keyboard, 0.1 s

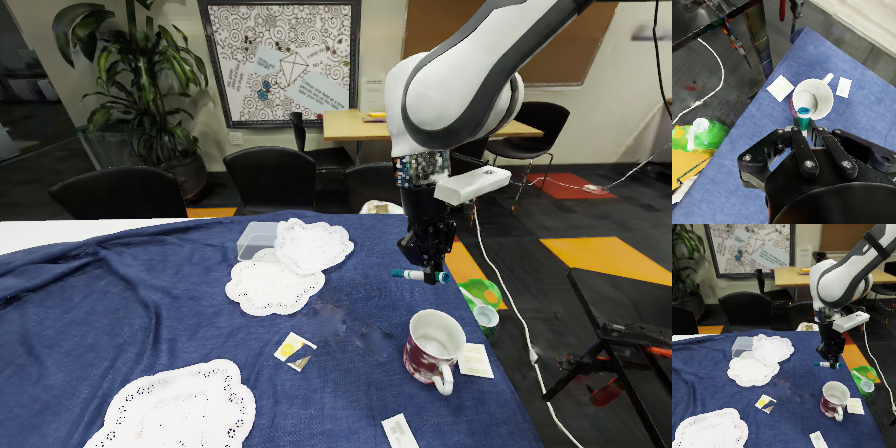R 173 342 340, 19 92 -35, -81 -5 -58, 18. Camera 503, 0 56 83, 100 1 0

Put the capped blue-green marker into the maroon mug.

> d2 r10 s13 k4 e1 l3 x18
